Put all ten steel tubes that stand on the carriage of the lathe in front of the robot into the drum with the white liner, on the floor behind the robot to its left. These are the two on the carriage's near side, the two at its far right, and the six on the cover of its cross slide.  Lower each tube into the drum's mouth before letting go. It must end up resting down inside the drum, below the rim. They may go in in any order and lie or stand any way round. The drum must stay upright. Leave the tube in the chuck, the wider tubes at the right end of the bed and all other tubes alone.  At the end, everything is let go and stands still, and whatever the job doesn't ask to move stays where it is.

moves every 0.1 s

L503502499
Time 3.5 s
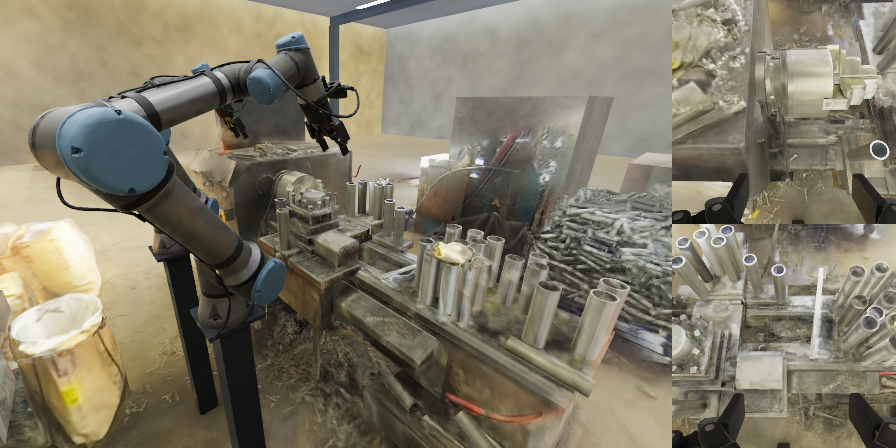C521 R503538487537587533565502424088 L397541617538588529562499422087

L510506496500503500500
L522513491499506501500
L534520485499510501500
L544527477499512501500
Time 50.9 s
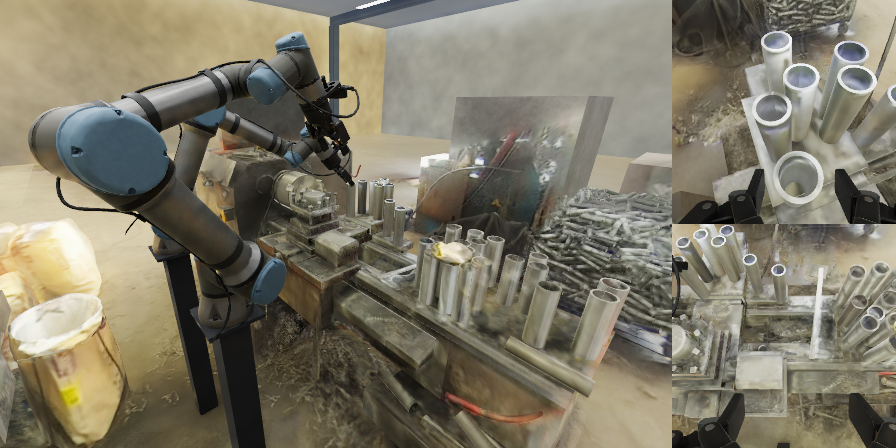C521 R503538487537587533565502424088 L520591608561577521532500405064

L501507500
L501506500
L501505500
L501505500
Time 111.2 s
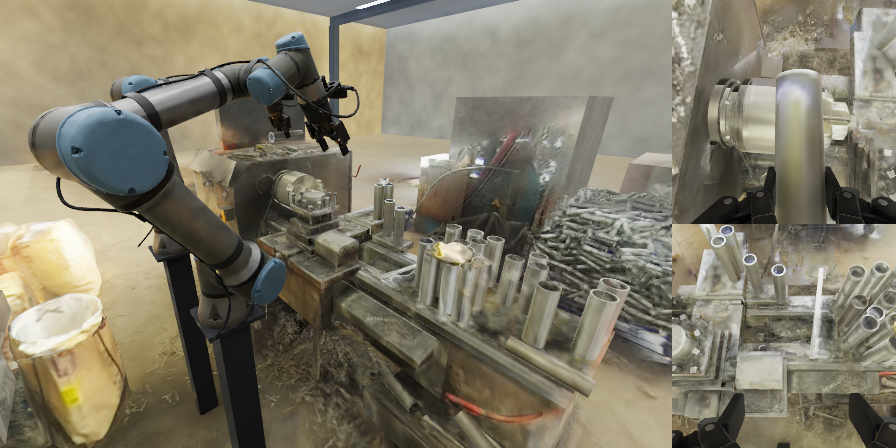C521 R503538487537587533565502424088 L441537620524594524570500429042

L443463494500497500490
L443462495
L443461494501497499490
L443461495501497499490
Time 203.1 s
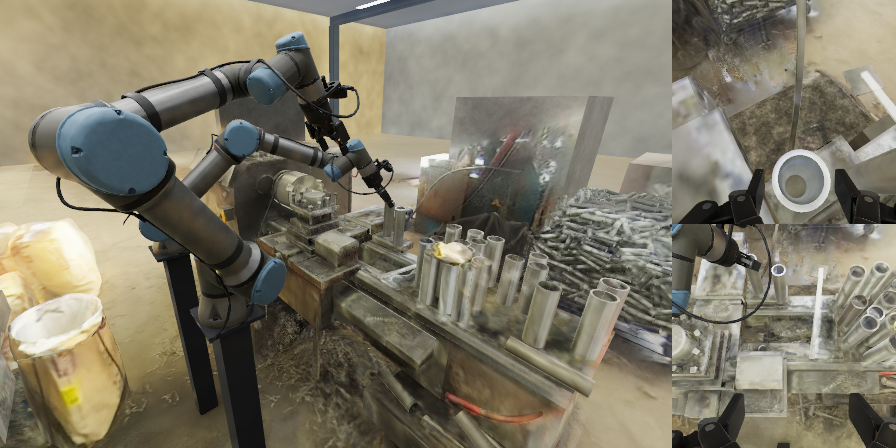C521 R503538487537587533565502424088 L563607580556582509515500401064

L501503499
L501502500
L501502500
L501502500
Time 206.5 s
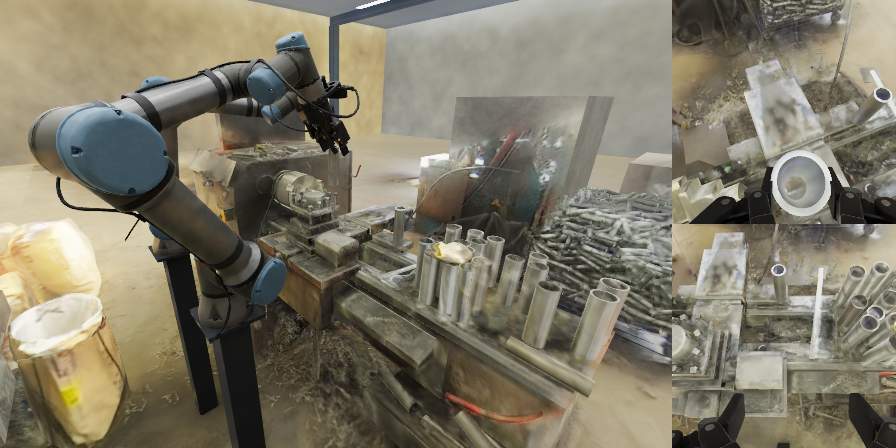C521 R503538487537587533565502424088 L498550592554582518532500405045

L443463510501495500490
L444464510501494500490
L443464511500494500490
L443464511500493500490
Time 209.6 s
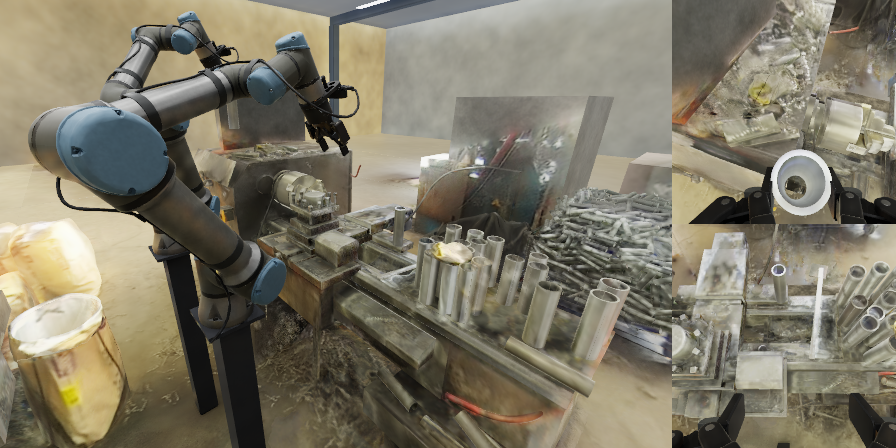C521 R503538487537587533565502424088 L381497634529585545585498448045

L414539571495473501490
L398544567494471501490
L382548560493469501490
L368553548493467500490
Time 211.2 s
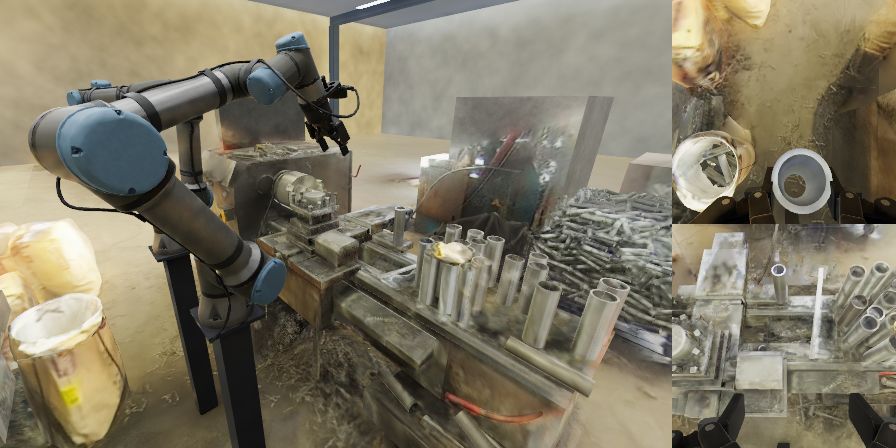C521 R503538487537587533565502424088 L234561634482596523571497570044

L435544426496477497490
L418559393495469496490
L437554397496472496490
L453549402497475496490
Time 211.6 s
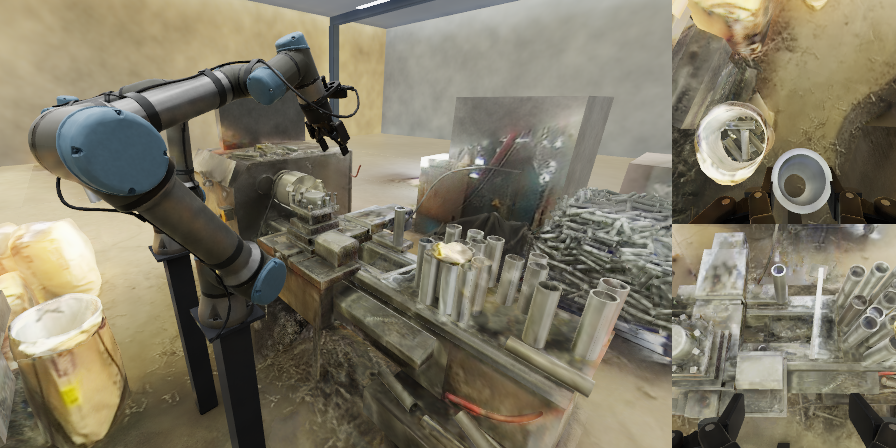C521 R503538487537587533565502424088 L209580600480597511543498590044

L466543411497478496490
L476536422498481497490
L485529436498484497490
L491522453499488498490
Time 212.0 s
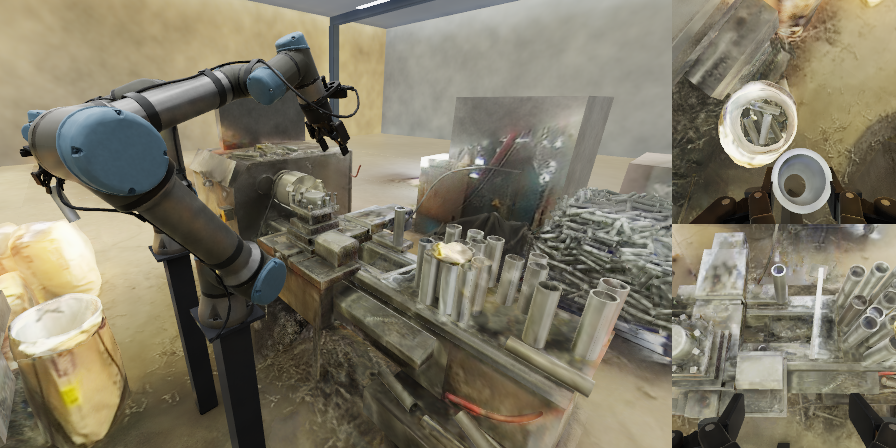C521 R503538487537587533565502424088 L200592573482598504521500598044

L496514472499493498490
L499507488
L500502496
hold
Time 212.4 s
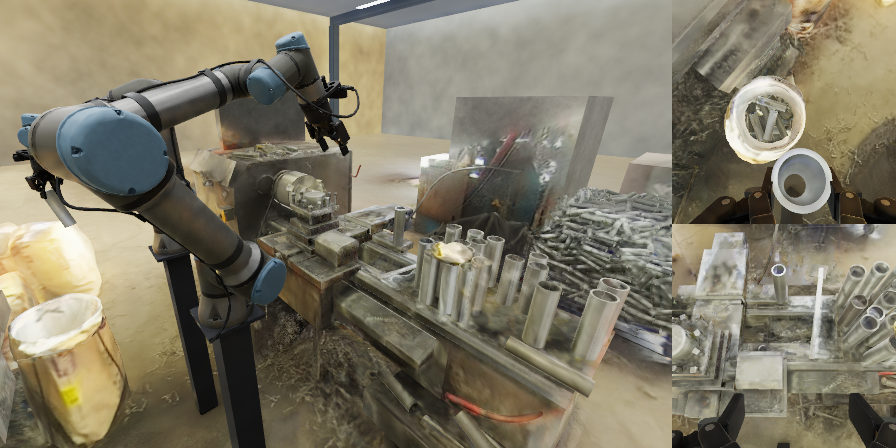C521 R503538487537587533565502424088 L199595568483599503517500599044

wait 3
L497504499
L489514496
L476529492500499500490
L465546487500498499490
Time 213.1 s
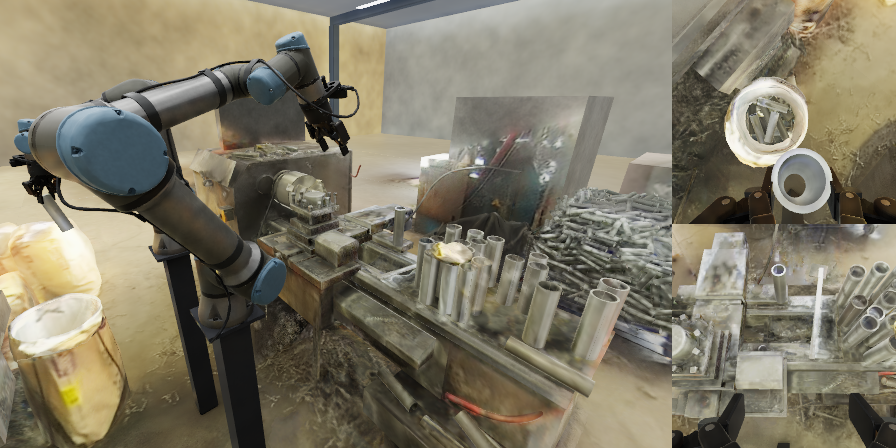C521 R503538487537587533565502424088 L194602566484599503516500599044

L458562483500497499490
L455578480500496498490
L456592477500496498490
L459604476500495498490
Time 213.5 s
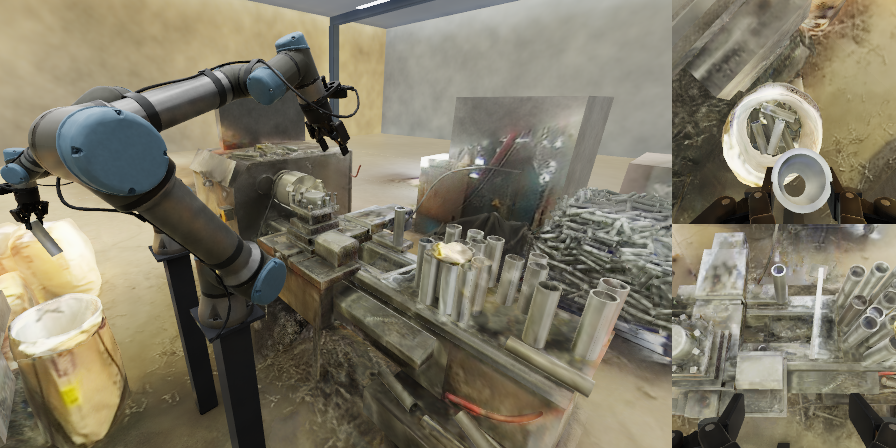C521 R503538487537587533565502424088 L178631559486599502512499599044

L467613475499495498490
L476620475499495498490
L488623476500496498490
L498622479500496498490
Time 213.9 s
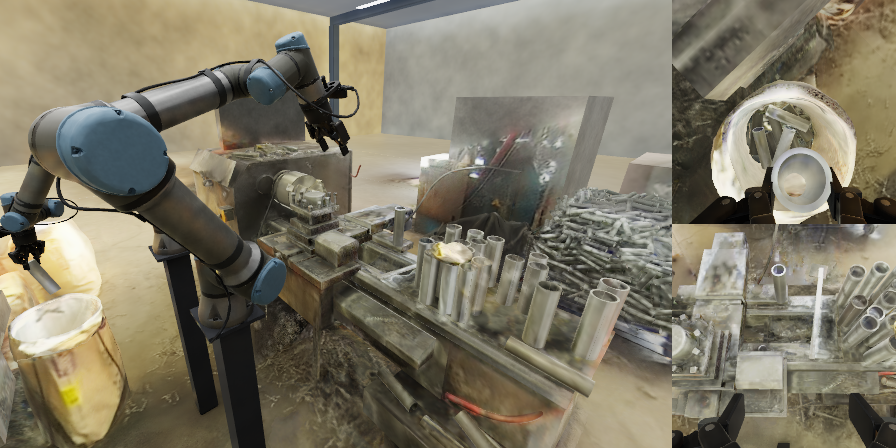C521 R503538487537587533565502424088 L170675550488599501506500600044

L508616483500496498490
L515606486500496498490
L520592488500496498490
L520576492500497498490
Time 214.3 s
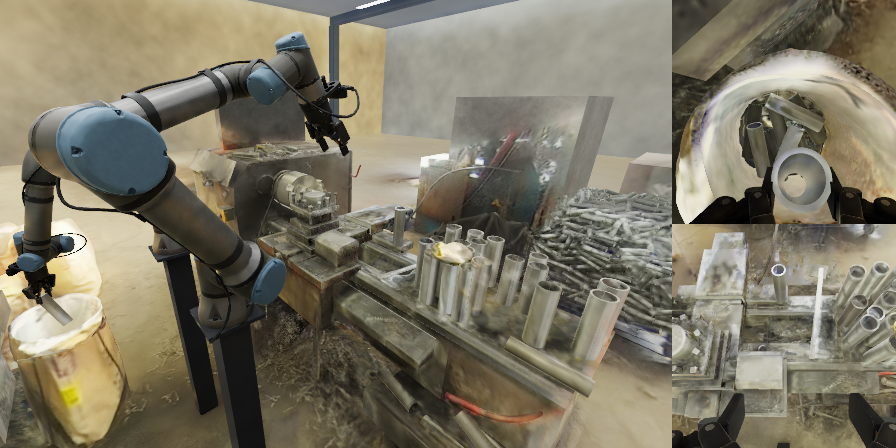C521 R503538487537587533565502424088 L175712545491600500501500600044

L518556495
L512535497500498500490
L506515498
L501504499
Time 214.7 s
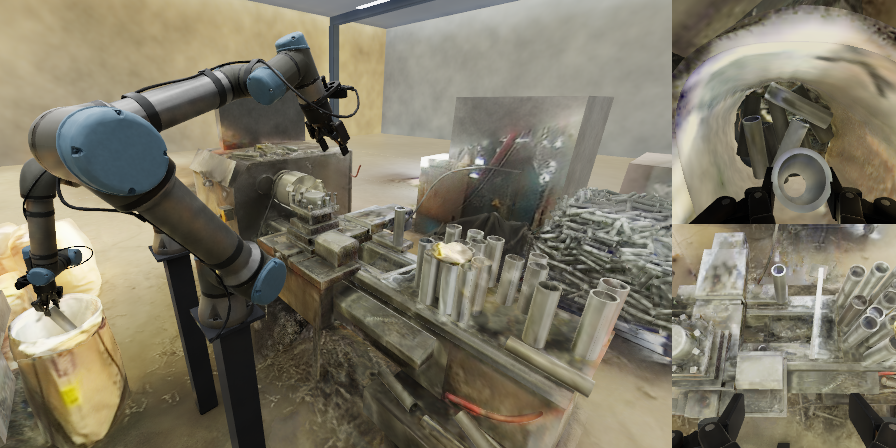C521 R503538487537587533565502424088 L179725544491600500499500600044

hold
hold
hold
L500498500500500500520
L500497500500500500520
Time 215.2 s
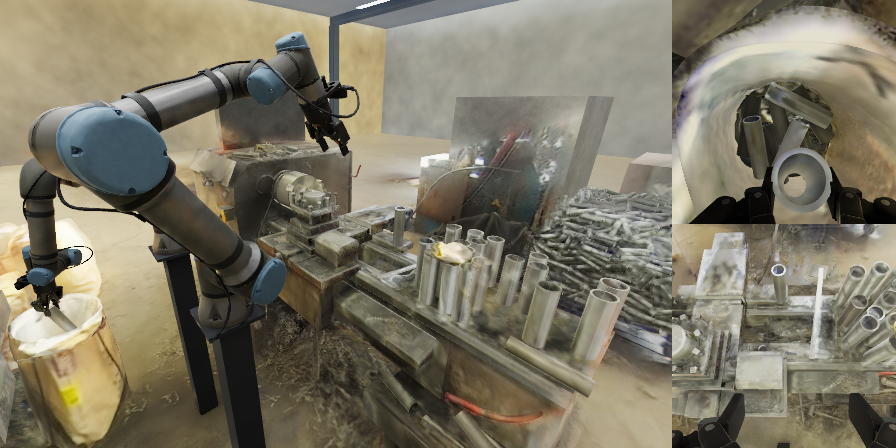C521 R503538487537587533565502424088 L179724544491600500499500600048

L500484501500502500520
L501472502500503500513
L503455508500507500500
L506446514500509500500
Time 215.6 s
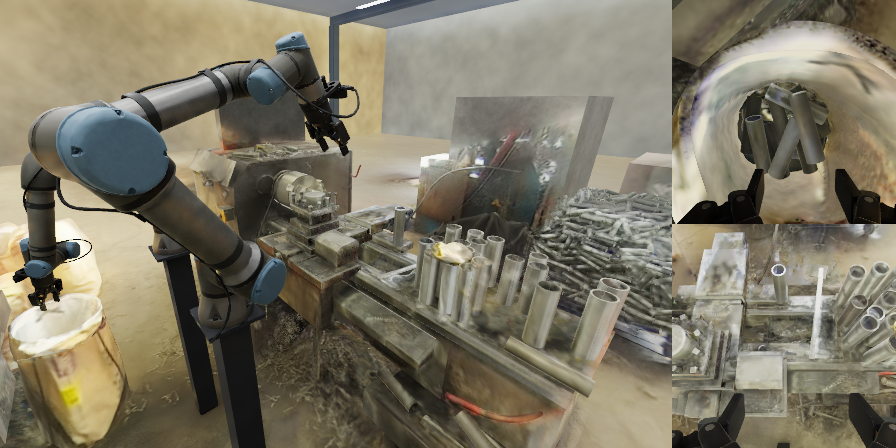C521 R503538487537587533565502424088 L180714545491600500504500600064

L510440523500512500500
L513440528500512500500
L517444535500513500500
L519446537500512500500
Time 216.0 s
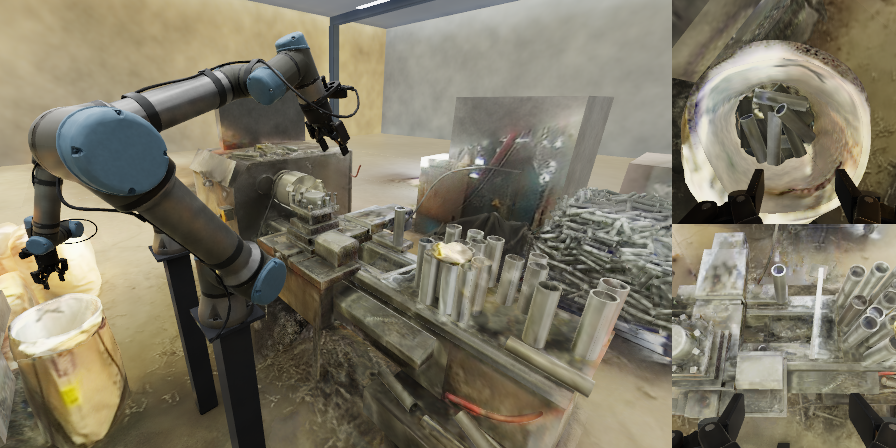C521 R503538487537587533565502424088 L185692555492600501520500598064

L522450540500513500500
L524451541500513500500
L526454543500513500500
L528455544500513500500
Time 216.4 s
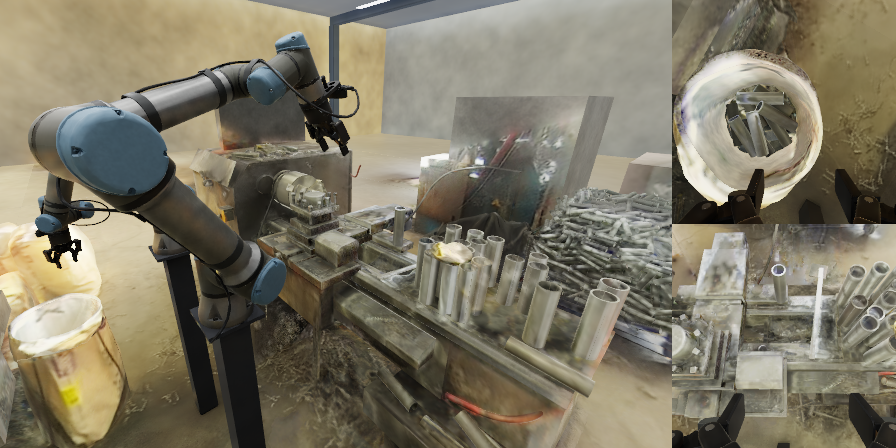C521 R503538487537587533565502424088 L194675570492600503535500594064

L531458544500513500500
L533459544501514500500
L534460543501514500500
L535460542500514500500
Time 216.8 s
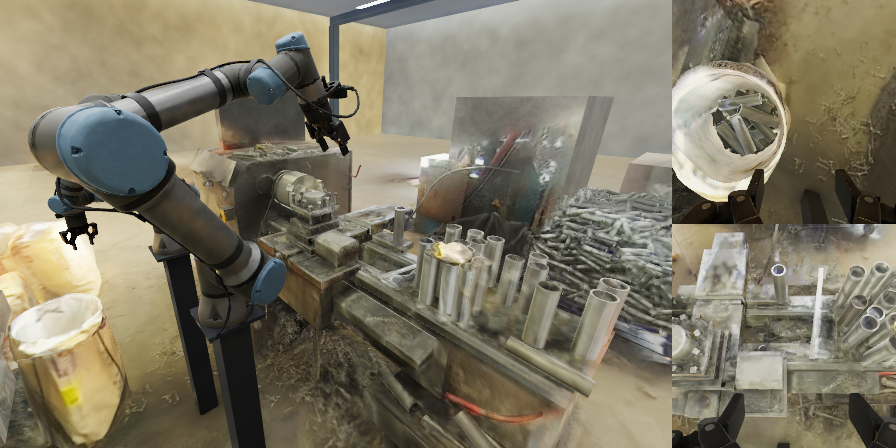C521 R503538487537587533565502424088 L205660586493600505551500586064

L538461541500514500500
L540462540500514500500
L541463539500515500500
L542463539500515500500
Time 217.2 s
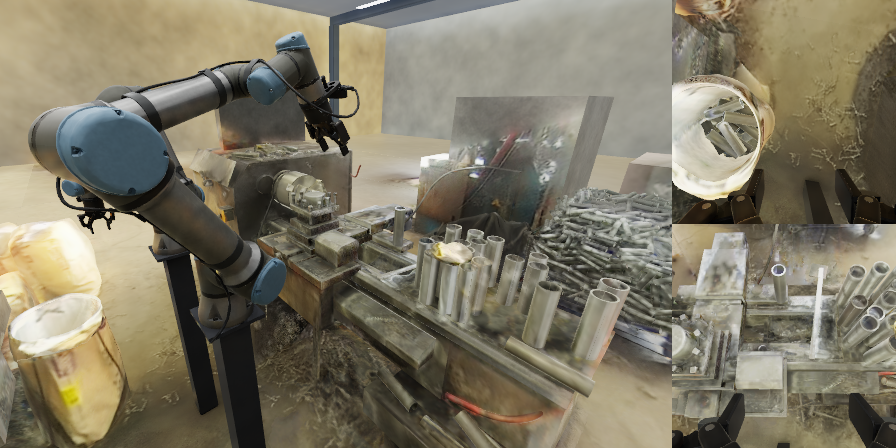C521 R503538487537587533565502424088 L220646600493600506566500575064

L544463537500515500500
L545463536500515500500
L547464534500515500500
L548464533500515500500
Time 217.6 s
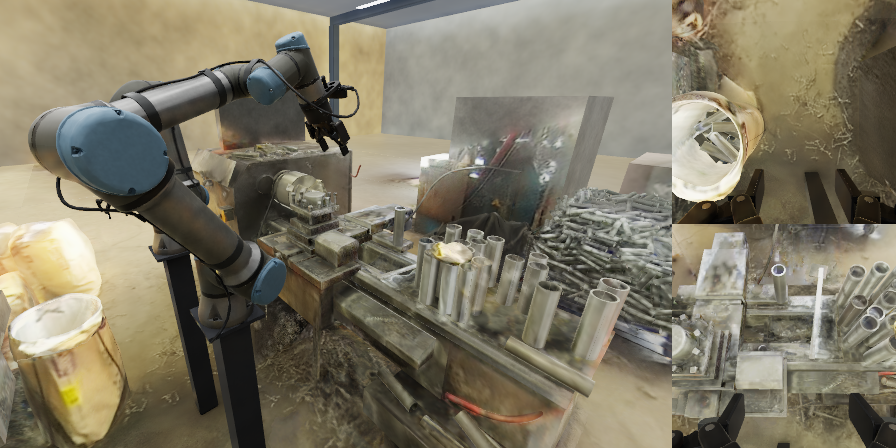C521 R503538487537587533565502424088 L236633613495600507579500562064

L550465530500516500500
L550465529500516500500
L552465527501516500500
L552464526501516500500
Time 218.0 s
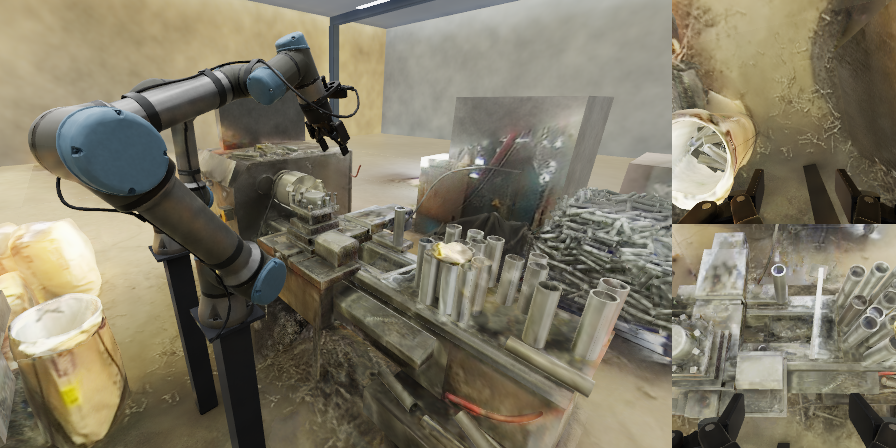C521 R503538487537587533565502424088 L254620623496600508589500545064

L553464524502516501500
L553465522503517501500
L554464520504517501500
L555465518504517501500
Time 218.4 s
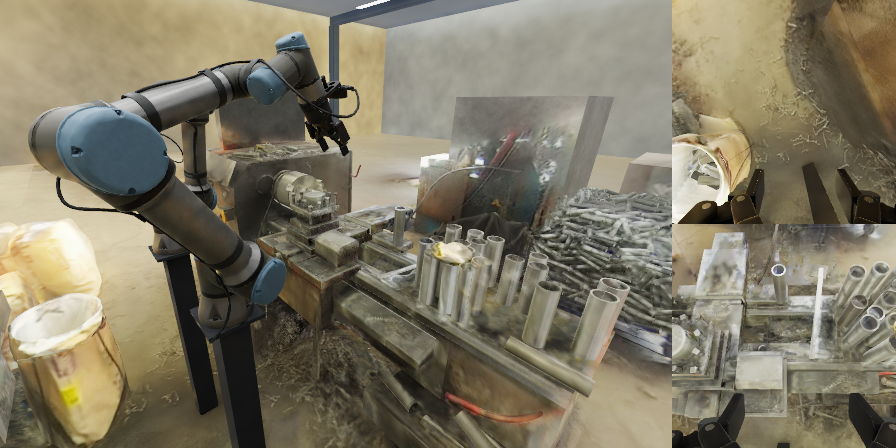C521 R503538487537587533565502424088 L274607631497599512597500525064

L556465516505517501500
L556464515506517501500
L557464512507517501500
L557464511507517501500
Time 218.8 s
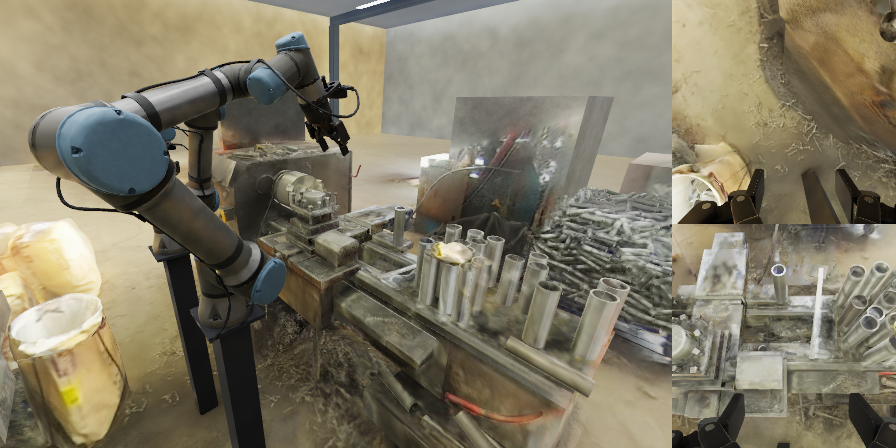C521 R503538487537587533565502424088 L291596636499598519600500506064

L558465508508518500500
L558465506508518499500
L558464503508518499500
L558464502508518499500
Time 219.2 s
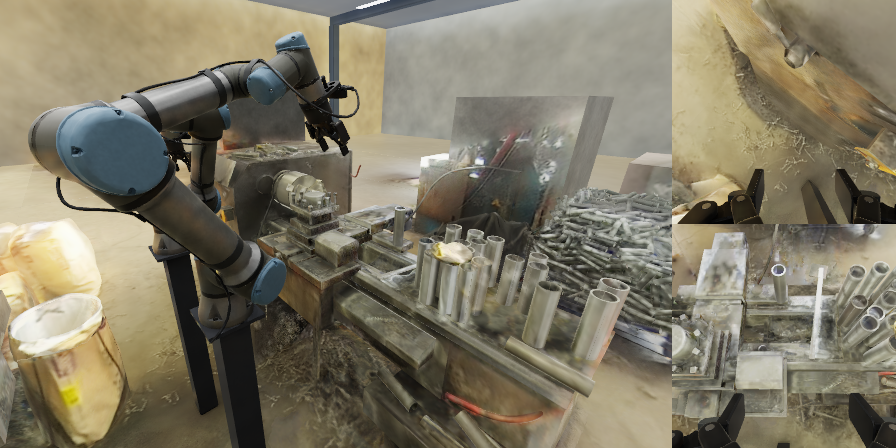C521 R503538487537587533565502424088 L315581638506595529598500481064

L558464500508519498500
L558464498508519497500
L558464496508519497500
L559464494508519497500
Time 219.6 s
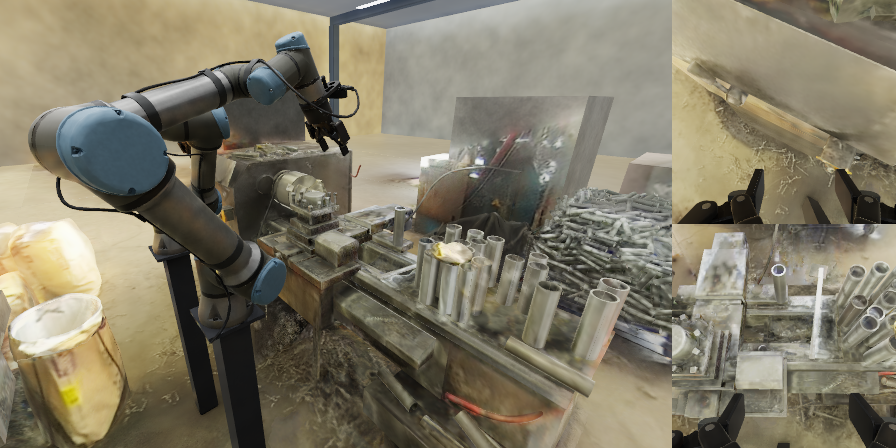C521 R503538487537587533565502424088 L336568637517592536591500458064

L559465492507519496500
L558464491507519496500
L558464490506520496500
L558464489506520496500
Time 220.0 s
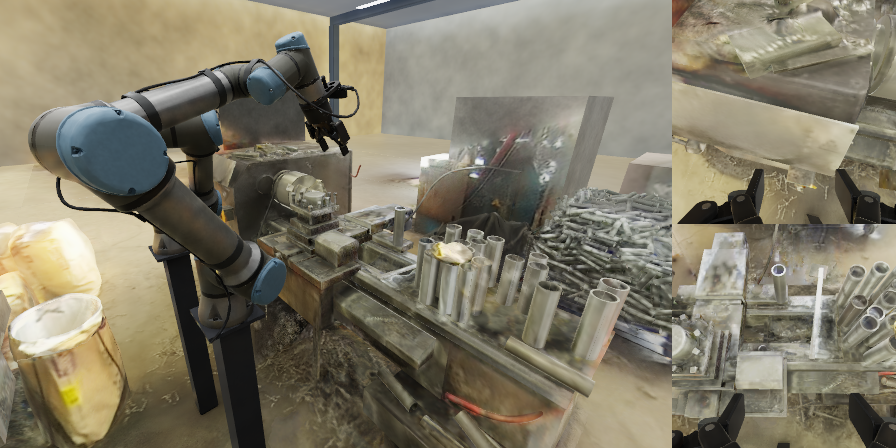C521 R503538487537587533565502424088 L357555634530587538578500437064

L558465488504520496500
L557465488504520496500
L557465488503520496500
L557465488503521496500
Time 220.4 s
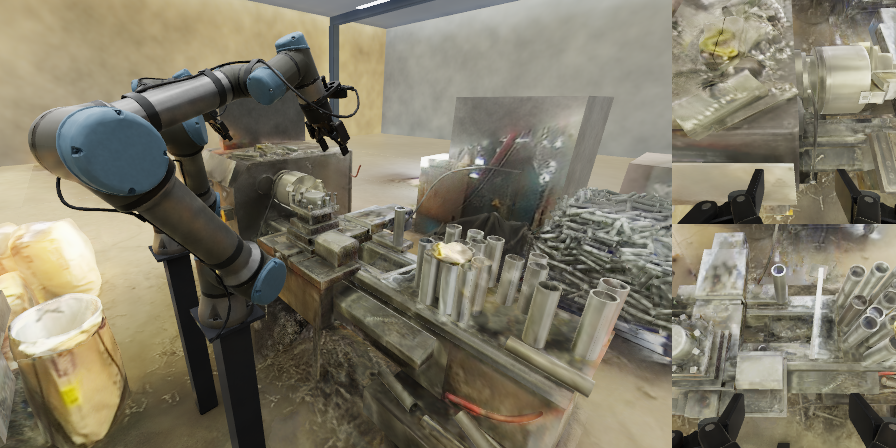C521 R503538487537587533565502424088 L378542630544584533559500420064

L558466489502521497500
L557466489501521498500
L549471490500517499500
L539476492500514499500
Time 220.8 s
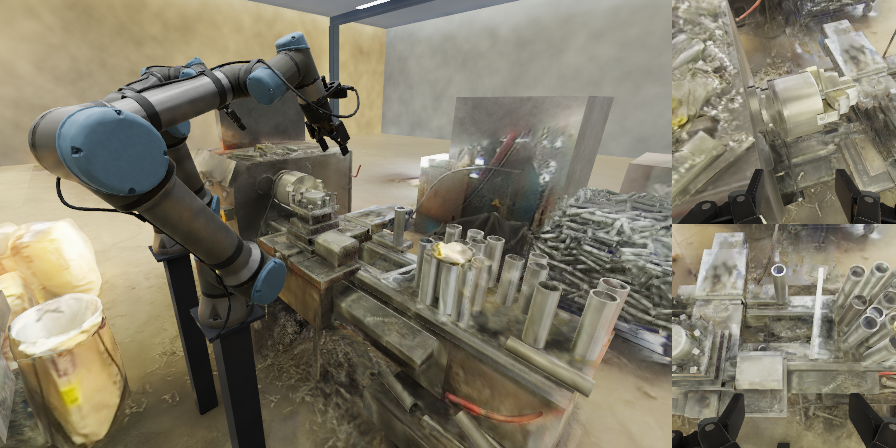C521 R503538487537587533565502424088 L397530626552582522538500408064

L521488495500508499500
L509496498500504500500
hold
hold
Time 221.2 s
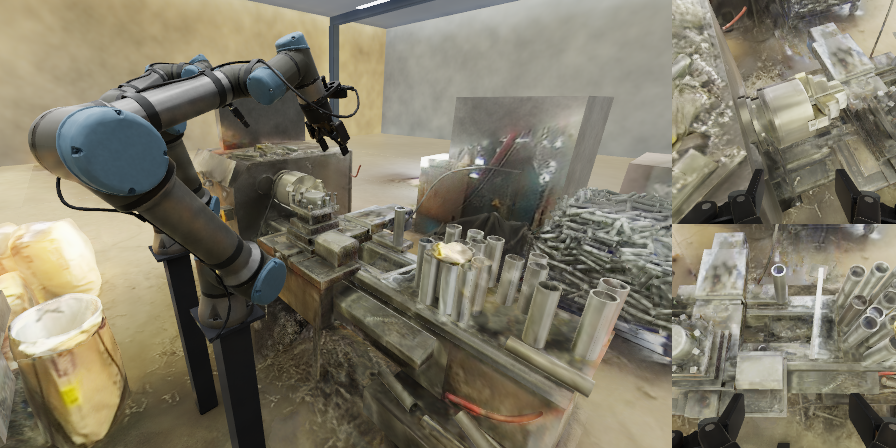C521 R503538487537587533565502424088 L401528625554582519533500406064

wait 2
L502499502
L509499507
L520500515499502501500
L533502523499504502500
